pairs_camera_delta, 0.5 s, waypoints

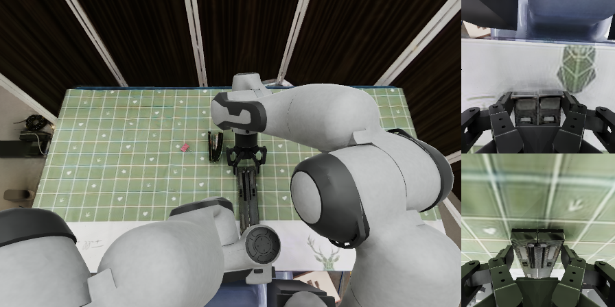R 55 63 868, 3 89 45, 100 -4 2, 60. L 66 297 792, 1 36 93, -100 5 -1, 60. Camera 860, 0 -37 -93

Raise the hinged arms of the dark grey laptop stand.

R: position x=+1 y=+1 z=-7 rotation rx=+1.3 ry=+0.0 rz=-0.1 grip=-40 | L: grip=-40
